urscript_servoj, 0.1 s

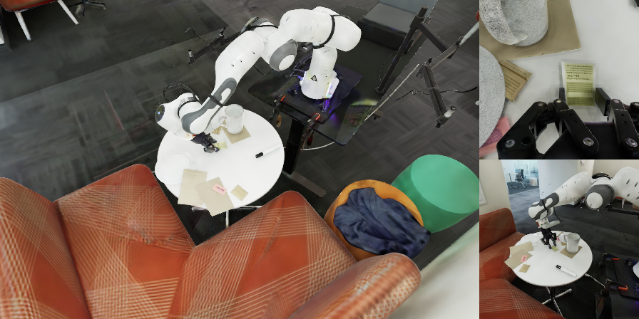R joints -15 69 -10 -59 16 92 4, 572 -190 13, -48 32 -82, 55 83 0, 44. Camera 1084 396 1027, -43 -36 -83, -64 77 -1
servoj([-0.2672, 1.1977, -0.1830, -1.0232, 0.2831, 1.6100, 0.0768])
rq_move(122)

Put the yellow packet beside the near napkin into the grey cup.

servoj([-0.2672, 1.1968, -0.1830, -1.0252, 0.2835, 1.6100, 0.0768])
rq_move(244)
